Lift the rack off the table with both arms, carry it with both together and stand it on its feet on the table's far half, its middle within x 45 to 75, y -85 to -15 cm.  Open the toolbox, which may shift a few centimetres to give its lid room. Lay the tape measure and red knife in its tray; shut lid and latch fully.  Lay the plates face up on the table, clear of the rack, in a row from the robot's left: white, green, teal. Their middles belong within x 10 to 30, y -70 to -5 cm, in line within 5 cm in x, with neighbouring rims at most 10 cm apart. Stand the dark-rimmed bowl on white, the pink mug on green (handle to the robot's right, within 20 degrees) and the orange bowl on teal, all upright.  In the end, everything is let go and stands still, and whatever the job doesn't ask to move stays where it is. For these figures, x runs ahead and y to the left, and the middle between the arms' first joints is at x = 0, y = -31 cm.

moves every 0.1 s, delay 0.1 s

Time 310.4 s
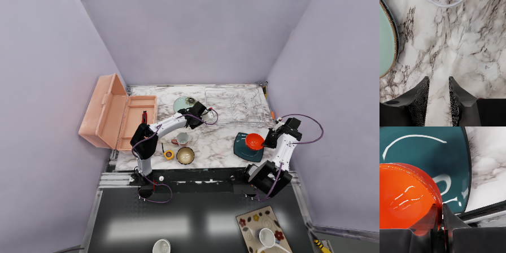C561 R606715338498592540593516467006 L510715377532583545537533413026

R498526504503496502495 L467482527520519517500
R498524504503497502495 L468479529521519516500
R498521505503498502495 L469479530521519516500
R497520505503498503495 L470480530521519517500
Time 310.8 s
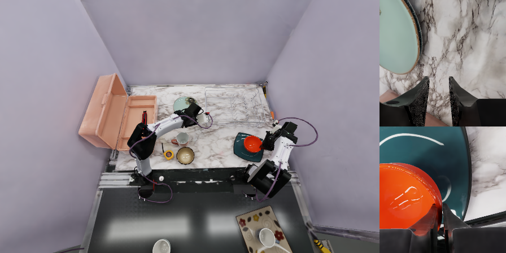C561 R607723337499591541594515469006 L500716383527581552515550415026

R497518504502498503495 L471481529521519517500
R496518504502498503495 L472481528521519517500
R496514503501499504495 L477483525518516514500
R495511502501499504495 L483484523516514511500
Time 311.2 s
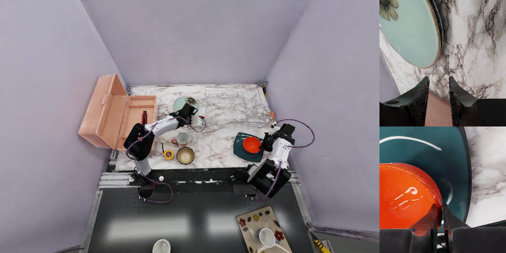C561 R607726338499591542594515469006 L492718388523578559494561421026

R495507502501499504495 L491489518512510506500
R495507501500499505495 L496494513509507503500
R494507500500499505495 L498500509507505501500
R493507500500499505495 L500505508505503500500
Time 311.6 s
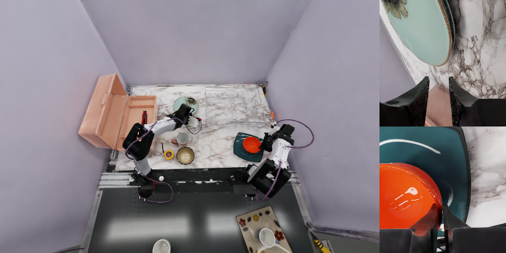C561 R607727339500590543594515470006 L489719392523573564482568429026

R494506500499499505495 L499505506503502500500
R496505499499499504495 L499507505
R498502500 L498510504
L497512503
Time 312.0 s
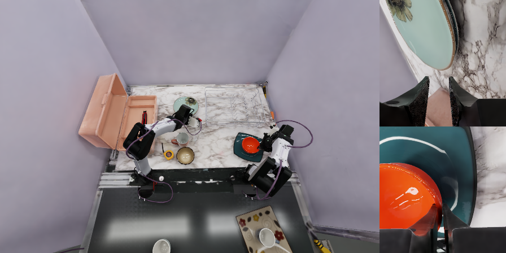C561 R606728339496590542594519470006 L490721394525571566482570431026

L497511502
L497510502
L497509503
L497510503
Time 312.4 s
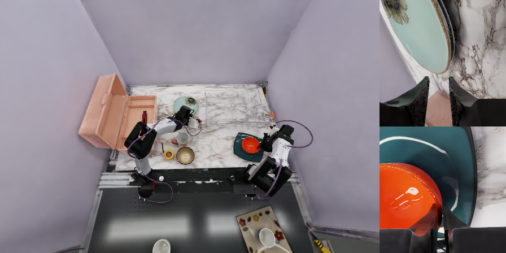C561 R606728339495590542594519470006 L490723394525571566482571432026

L496512502
L496510501
L497506501
L497503501
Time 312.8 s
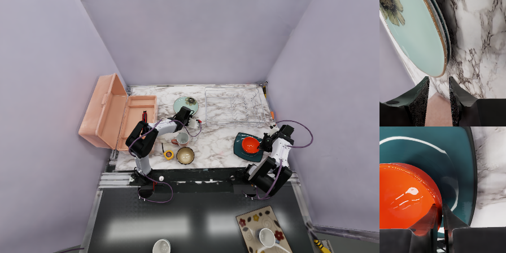C561 R606728339495590542594519470006 L490726394525571566482570431026

L497502501
L497503501
L497503500
L497503500
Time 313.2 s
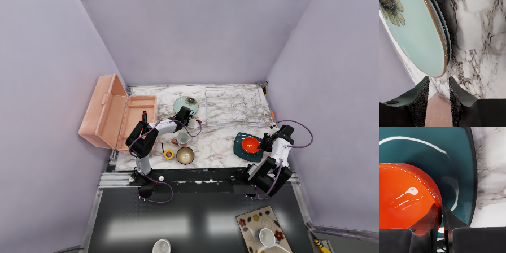C561 R606728339495590542594519470006 L490726395524571566482571432026

L498502500
L499502499
L500502499
L500502499
